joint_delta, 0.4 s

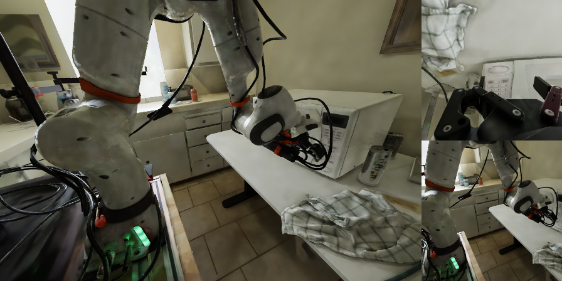R joints -10 25 5 -136 5 200 -8, 639 -73 134, 60 -7 -80, 9 100 -2, 88. Camera 92 -385 469, 35 84 -41, 90 -43 -9

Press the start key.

R502499500502500492506499
